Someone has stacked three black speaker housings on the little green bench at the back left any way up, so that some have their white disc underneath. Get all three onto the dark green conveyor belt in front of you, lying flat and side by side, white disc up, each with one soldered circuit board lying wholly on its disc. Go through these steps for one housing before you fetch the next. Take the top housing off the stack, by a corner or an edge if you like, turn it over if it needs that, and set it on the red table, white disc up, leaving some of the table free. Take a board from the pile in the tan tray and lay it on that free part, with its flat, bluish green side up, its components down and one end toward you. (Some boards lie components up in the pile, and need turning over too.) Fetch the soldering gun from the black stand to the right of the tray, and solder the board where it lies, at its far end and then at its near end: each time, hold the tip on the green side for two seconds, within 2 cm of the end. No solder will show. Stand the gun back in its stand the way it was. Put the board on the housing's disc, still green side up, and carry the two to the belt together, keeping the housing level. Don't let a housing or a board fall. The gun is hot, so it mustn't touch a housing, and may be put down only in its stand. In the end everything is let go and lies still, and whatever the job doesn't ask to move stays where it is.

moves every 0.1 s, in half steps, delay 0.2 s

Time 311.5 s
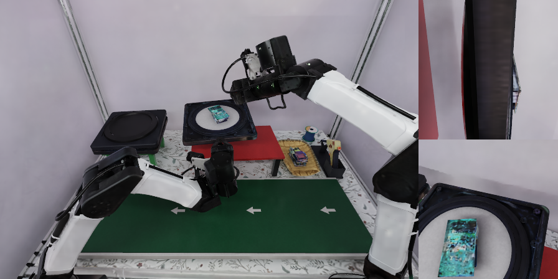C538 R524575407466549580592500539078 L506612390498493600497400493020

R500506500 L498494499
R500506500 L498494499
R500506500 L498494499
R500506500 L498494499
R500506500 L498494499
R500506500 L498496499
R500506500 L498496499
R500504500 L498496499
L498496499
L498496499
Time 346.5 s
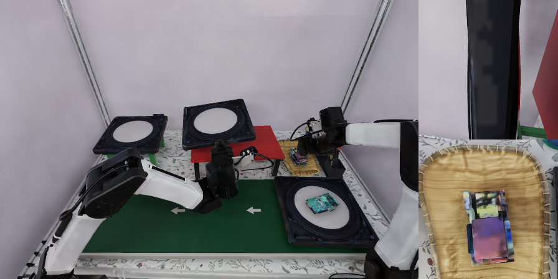C538 R595642412498578562600500503078 L509616390492494599511599507020

L501606496488504534490
L502604494488504534490
L502602494487504536490
L502592494487504536490
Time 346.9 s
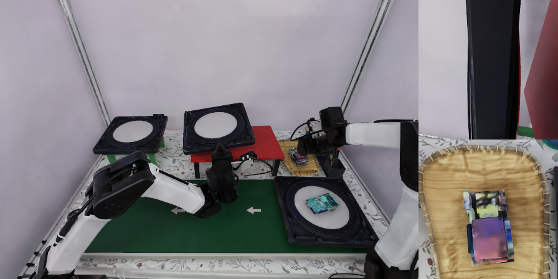C538 R595642412498578562600500503078 L509620391491494599512599507020

L500590494487504536490
L500590494487504536490
L502594494485506535490
L502598494485506535490
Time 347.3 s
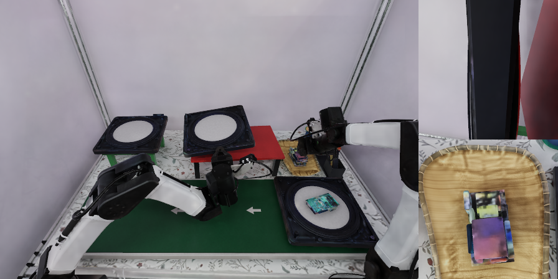C538 R595642412498578562600500503078 L509622391491494599512599507020

L502594494485506537490
L502588494485506535490
L502584494486506533490
L502582494486506533490
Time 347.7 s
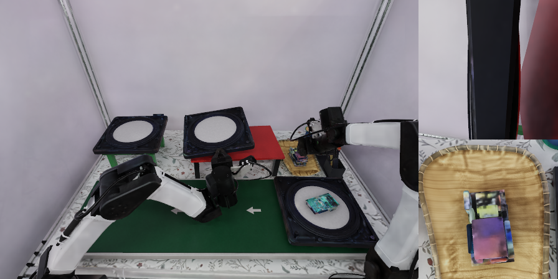C538 R595642412498578562600500503078 L509624391491494599511599507020

L502582494486506533490
L502582494486506533490
L504576495488506532490
L507558496490504526490
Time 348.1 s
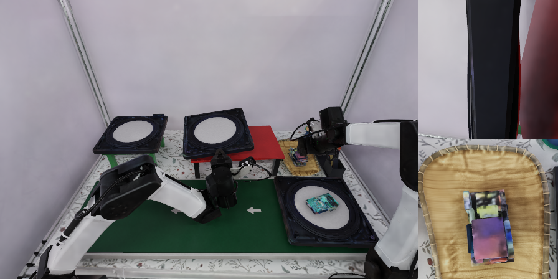C538 R595642412498578562600500503078 L508626390491494599510599506020

L509534498492504521490
L509512498496502513490
L504502499497502510490
L504502499498502508490
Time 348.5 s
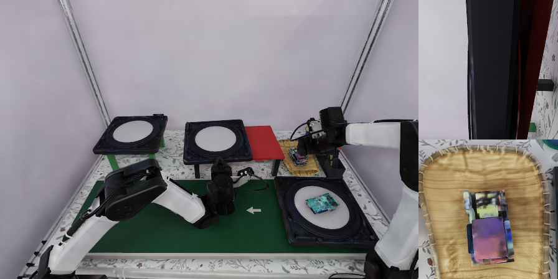C538 R595642412498578562600500503078 L508634390493497600501600503020

L504502499496502507490
L504502499496502505490
L504502499
hold
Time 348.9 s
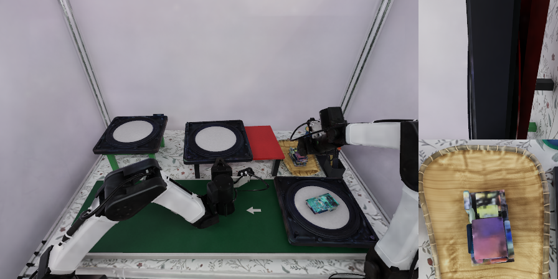C538 R595642412498578562600500503078 L508634390493498600499600502020

hold
hold
hold
hold
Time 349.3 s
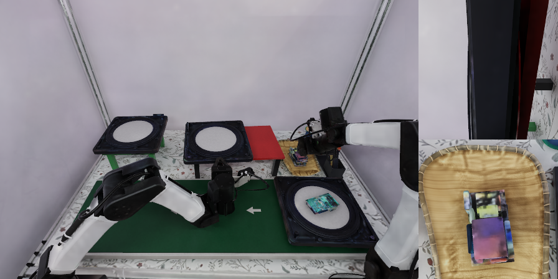C538 R595642412498578562600500503078 L508634390493499600499600501020

hold
R502508509500496500500 L502502501501500504522
R504518516500490500500 L502502501501500502522
R503526524500486500500 L502502501501500502520
R503532530500482500500 L491500502
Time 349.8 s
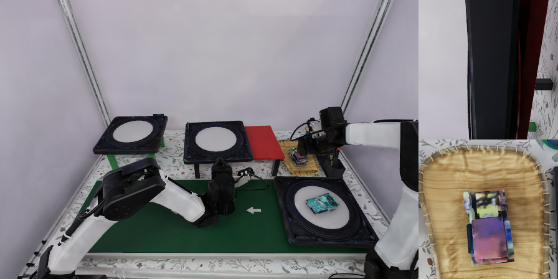C538 R595642412498578562600500503078 L509634390495499600498600501030

R499532531500484500500 L484500506501492496500
R495528532502488501500 L483500507501490496500
R492524533504492501500 L484500506501492496500
R492524533504494501500 L489500503501492496500
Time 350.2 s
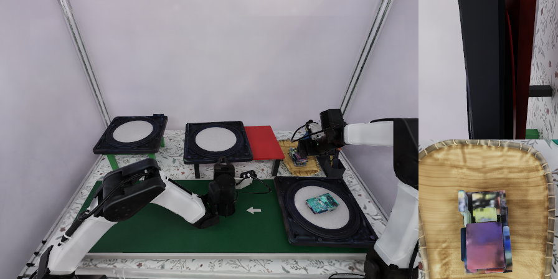C538 R596647415495580560600500508078 L511635389498499600495600501041

R493528531504494501500 L491500503501494496500
R493530531504494501500 L493502502
R491532529504496501500 L497504503
R493530525504496501500 L498506501
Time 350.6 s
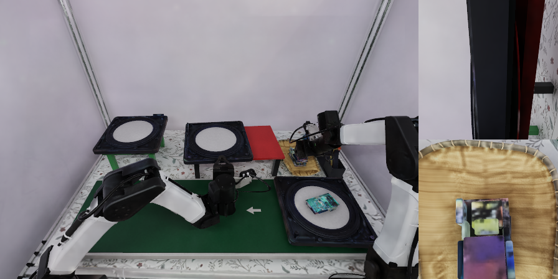C538 R596650418495580560600500509078 L510634389496498600497600502041

R493524523504496501500 L499508502
R496514520 L499508502
R494514519 L499508502
R494516519 L499504502
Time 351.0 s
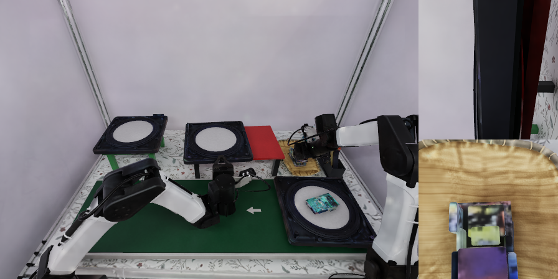C538 R596654420494580560600500510078 L509634389495498600498600502041

R495520517
R495524517
R494518513
R494512513
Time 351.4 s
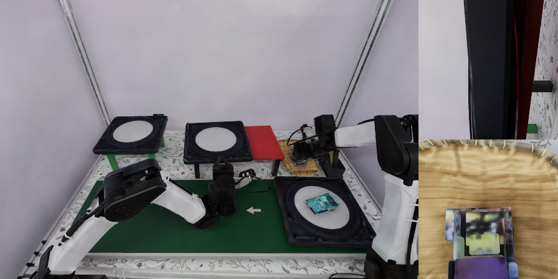C538 R596656421494579561600500510078 L509634389495498600497600502041

R495506511
R495506511
R495506509
R495508509
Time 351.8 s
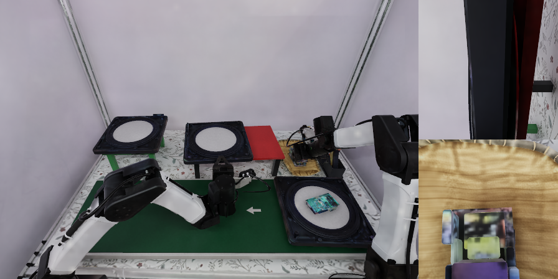C538 R596657422494579561600500510078 L509634389495498600497600502041

R494508507
R495506503
hold
R498498501
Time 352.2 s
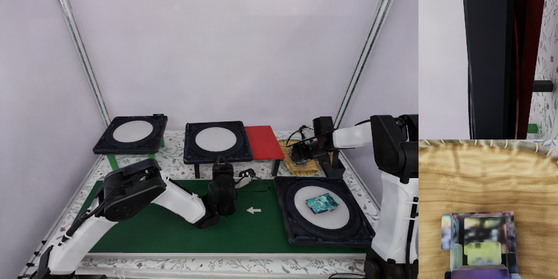C538 R596658423494579561599500510078 L509634389494498600497600502041

hold
hold
hold
R500500500500500500494
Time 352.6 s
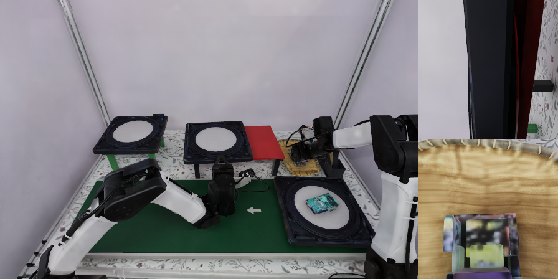C538 R595658423493579561599500511078 L509634389494498600497600502041

R500500500500500500494
R500498500500500500488
R500500500500500500488
R500500500500500500488
R500500500500500500488
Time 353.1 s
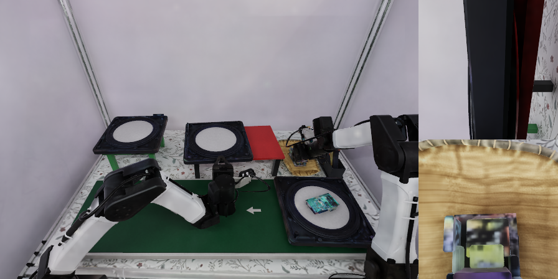C538 R595658423493579561599500511067 L509634389494498600497600502041

R500500500500500500488
R501500498500500500488
R500500500501500498488
R501500498501500498488
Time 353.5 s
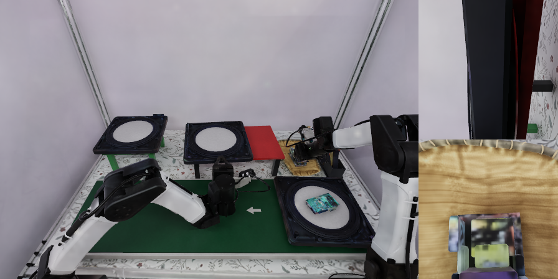C538 R595658423493579561599500511050 L509634389494498600497600502041

R501500498501500498494
R501500498500500500494
R502480494500500500494 L501500482
R503460490500502500504 L502500465
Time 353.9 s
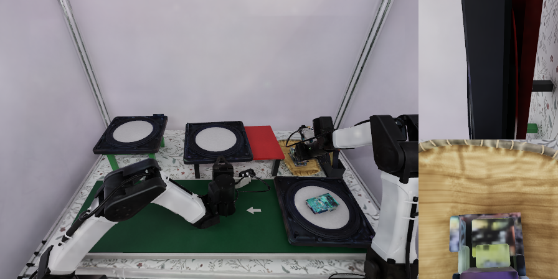C538 R595658423493579561599500511049 L509634389494498600497600502041

R502434486 L501498446
R504408480 L499494433501502498500
R504386480 L498470424501516496500
R504380478 L491446426502526492500
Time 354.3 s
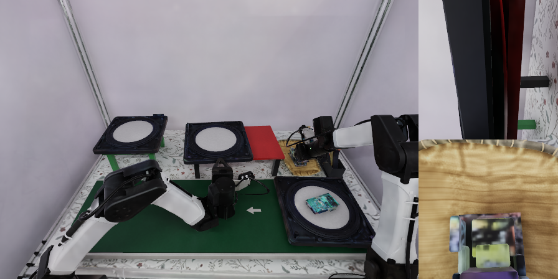C538 R595656422493579560599500511049 L508637387494499600494600500041

R506388475 L482418440504536487500
R505402468 L488400448504546480500
R505408464494500500500 L494408457502554480500
R506410460494500500500 L500424458501560482500
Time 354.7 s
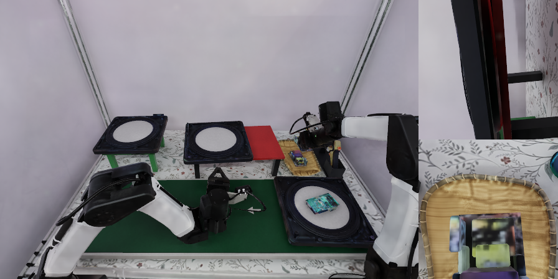C538 R595640422493577564599500512049 L505635376505501600489599499041

R492414450494492500500 L507442462501562484505
R480418442494484500500 L510458467500562487505
R460438432496472501500 L511464470500562487506
R445454427496464501500 L514466469500562487500
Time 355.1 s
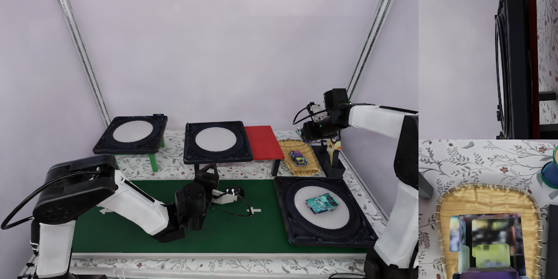C538 R595628419492577563599499513049 L502626370530502596492600501044

R429472422496458501500 L516464467500564487505
R420488418494454500500 L517462465500564487500
R419504413491452502500 L515462463500566487506
R423508414489452501500 L515464458500566487500
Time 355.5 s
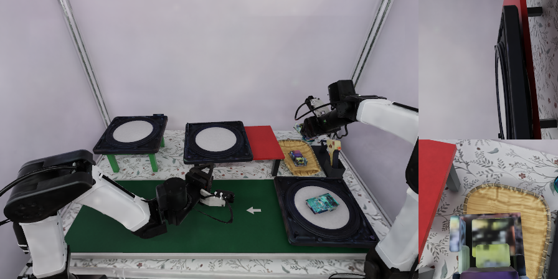C538 R588619412484576563596498527049 L500624368553504585492600500049

R425506415491452502500 L515468457499566489506
R425502415491452502500 L514472454498566491500
R424502413493450502500 L512472452498568493506
R424500413493450502500 L511474449498568493500
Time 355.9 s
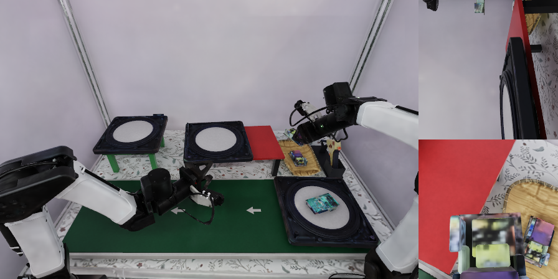C538 R577619403471577557588497548049 L500622366573503568495600500056

R426504411491452502500 L510476447497568495506
R426504411491452502500 L506480443499568496500
R427506409491452503500 L505480443499568498505
R429506410489452503500 L503476447499568496500
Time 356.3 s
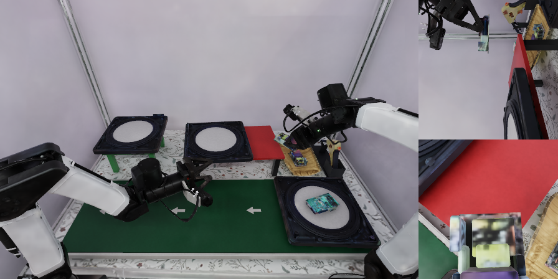C538 R567617394460577550575496566049 L499619364589503546496600500063

R429504408489452503500 L505470449499562496505
R431504408489452501500 L507464454502558494500
R431500408491452502500 L509468463502542494500
R433494409493452502500 L509478471501528496500
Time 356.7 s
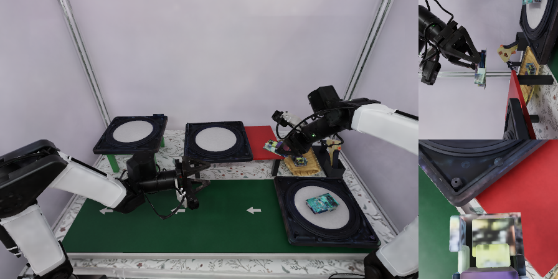C538 R556617385450578539558497581049 L498619359598504521496600499068

R433490411493452504500 L508488481499518496500
R435488412493452504500 L507488490499510498500
R433484415493452504500 L508488494499508496500
R436482420494454505500 L507488498
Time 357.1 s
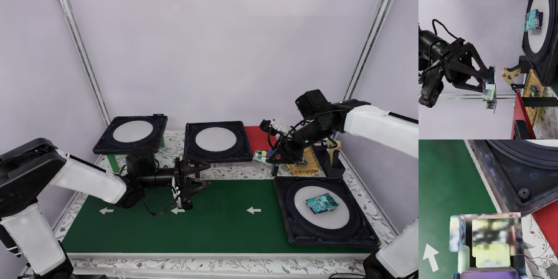C538 R546618375444579526539497592049 L498617356600503508497600500069

R454486436493466504500 L506490500
R463496443489470501500 L504494501
R469500449487474500500 L502496501
R467500450487474500500 L502496501
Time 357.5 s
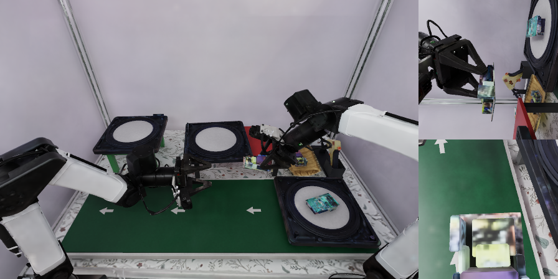C538 R537615366439578516519496598049 L498616355600502505498600499069

R471500452487478500500 L499496502
R476500453487480500500 L499496502
R481500459489484501500
R484500462489484501500
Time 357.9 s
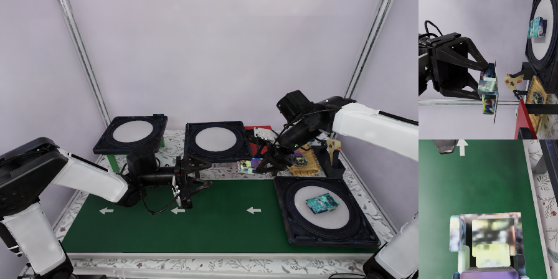C538 R533615362439578509509496600049 L499616355600501505499600499069

R486502464487486500500
R485500466487486500500
R485500466487486502500
R489500467487490502500
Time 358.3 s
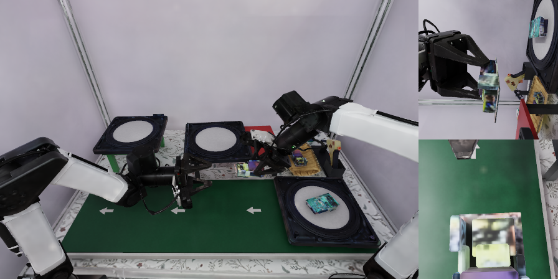C538 R530615360438579506503495600049 L499616355600501505499600499069

R494500471487492502500
R497500474487494500500
R499502477487496500500
R499500477487496500500
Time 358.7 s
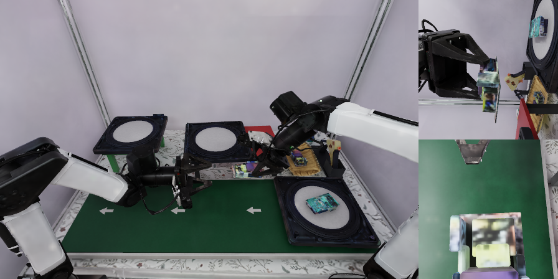C538 R529615359438578503500496600049 L499616355600501505499600499069

R499502477487496500500
R498500479489496501500
R498500485491498502500
R498500491
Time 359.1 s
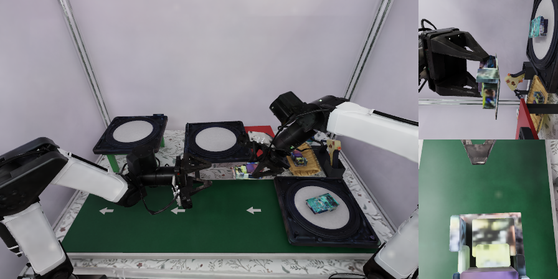C538 R529615357438578501499498600049 L499616355600501505499600499069

hold
hold
hold
hold
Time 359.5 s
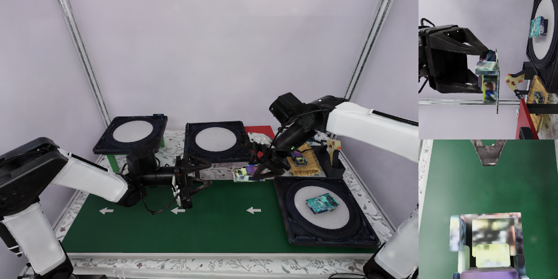C538 R529615355438578497498501600049 L499616355600501505499600499069

L519502499
L538504499
L557506498
L567510493
L548510492
L542506494
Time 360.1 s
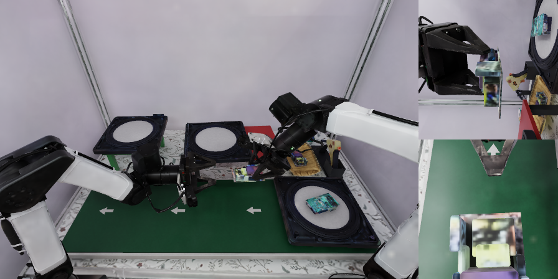C538 R529615355438578497498501600049 L503616357600500505500600500069

L536504498
L534504498
L535506496
L531508493
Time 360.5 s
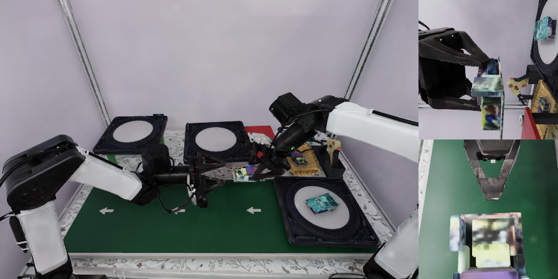C538 R529615355438578497498501600049 L509615356600500505500600500069

L529506494
L523506494
L521508494
L523508494
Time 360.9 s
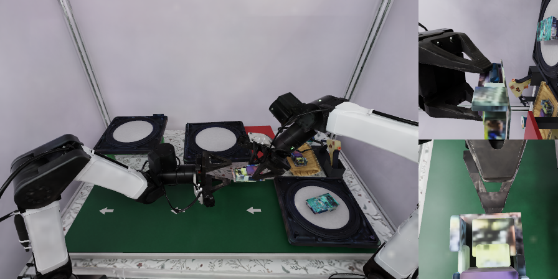C538 R529615355438578497498502600049 L513615357600500505500600500069

L525508493
L528506492
L521506492
L515508492
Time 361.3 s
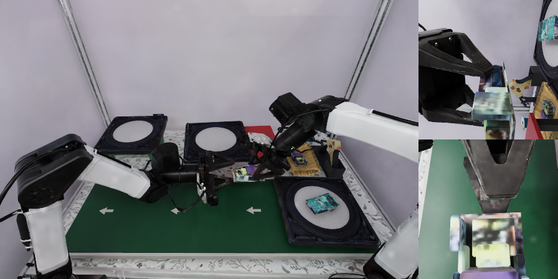C538 R529615355437578497498502600049 L515615357600500506500600500069

L511508493
L509508492
L509508492
L509508492
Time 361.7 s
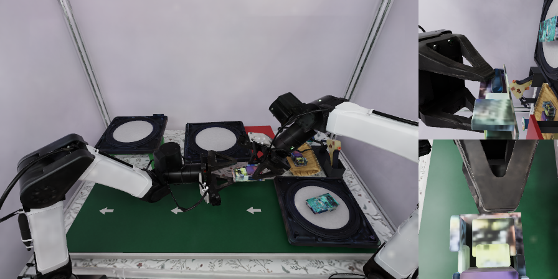C538 R529615356437578498498501600049 L517615357600500506500600500069

L509506492
L506506495
hold
hold
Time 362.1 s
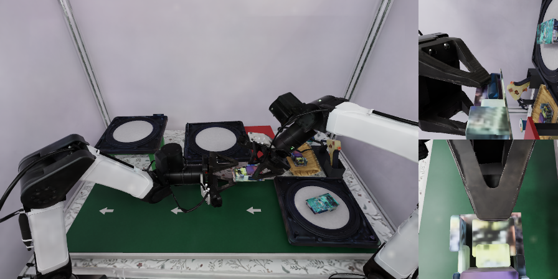C538 R529615356437578498498501600049 L518615356600501505499600499069

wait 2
L498498499502500501494
L500498500502500501494
L500498500502500501488
L500496500502500501488
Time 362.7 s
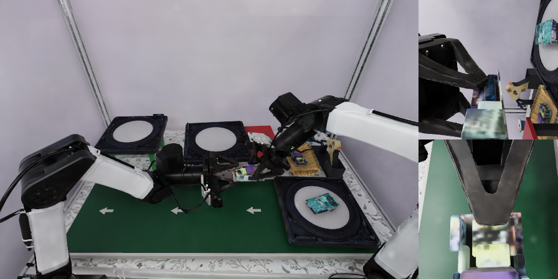C538 R529615356437578498498501600049 L518616356600502505498600499066

L498496499500500500488
L498496499500500500488
L498496499501500498488
L498496499501500498488
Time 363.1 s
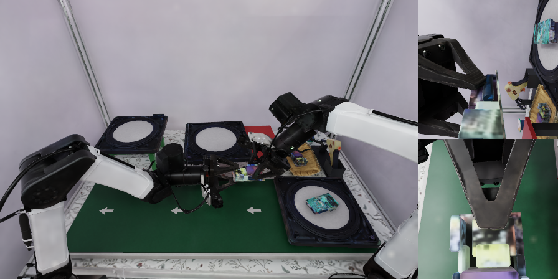C538 R529615356437578498498501600049 L518616356600502505498600499050

L498496499501500498488
L498496499501500498488
L498496499501500498488
L499496498500500500488
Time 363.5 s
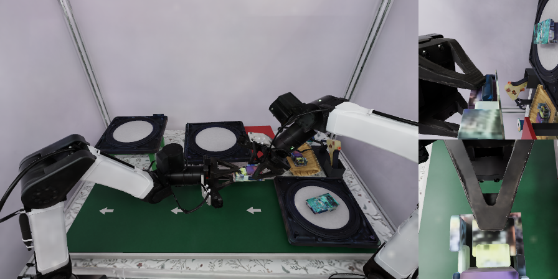C538 R529615356437578498498501600049 L518616356600502505498600499032

L499500498500500500488
L499502498499500502488
L499502498499500502494
L499502498499500502494
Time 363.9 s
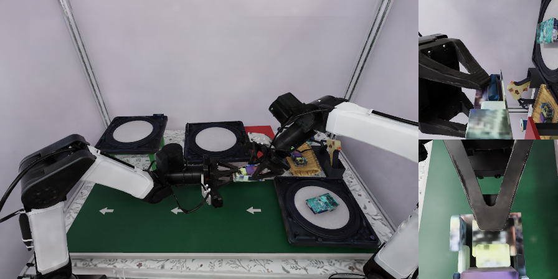C538 R529615356437578498498501600049 L518615356600501506499600500022

R502500501502500501540 L499502498499500502494
R502500501502500501540 L499502498499500502504
R502500501502500499528
L498496499
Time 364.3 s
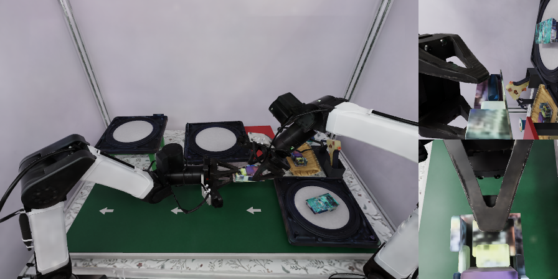C538 R529615356437578498498501600073 L518616356600502506498600500022

L498492499
L498492499
R501500496 L498492499
R501500496 L498494499455500497500
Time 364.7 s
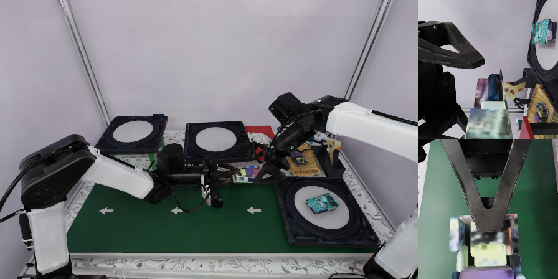C538 R529615356438578498498501600088 L518617356600503506497600499022

R501500496 L500496500409500496500
L500500500370500495500
R501498498 L500500500347500494500
R500498500 L500500500337500495500
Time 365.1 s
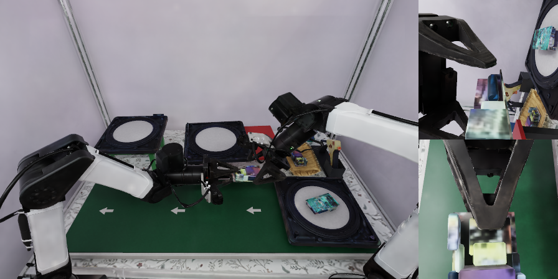C538 R529615356438578499498500600088 L518616356600503506498598480022

L500500500331498493500
L500500500328500495500
L500500500328500495500
L501498498326500494500
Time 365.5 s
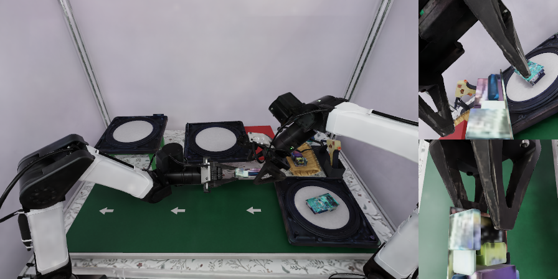C538 R529615356438578499498500600088 L518615356600505504501561421022

L501500498326500494500
L501500498326500494500
L501498498326500494500
L501498498326500494500
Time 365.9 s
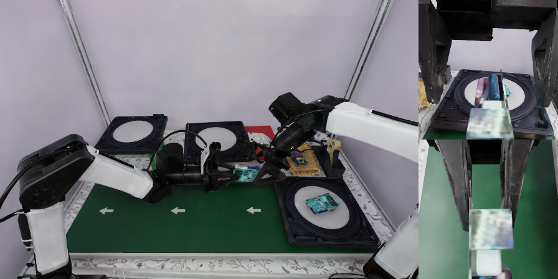C538 R529615356438578499498500600088 L518615357600505502503487401022

L501498498326500494500
L501498498328500495500
L501498498328500495500
L501498498374500496500
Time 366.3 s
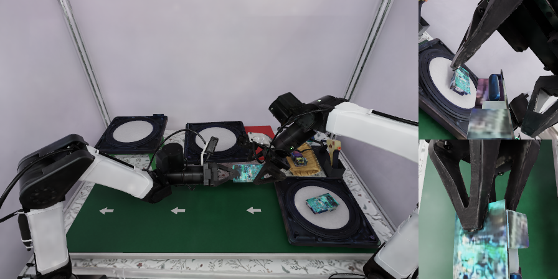C538 R529615356438578499498500600088 L518616358600504501503420440022

L501498498418500496500
L500498500457500498500
L501498498476500497500
L500498500488500498500
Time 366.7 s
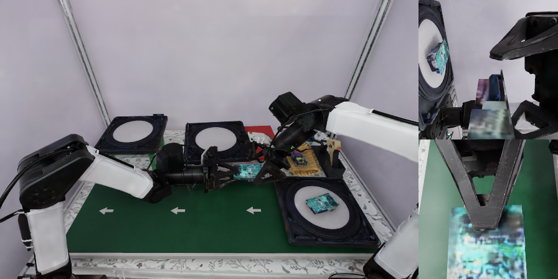C538 R529615356438578499498500600088 L518616358600502500502400492022

L500498500492500498500
hold
hold
hold
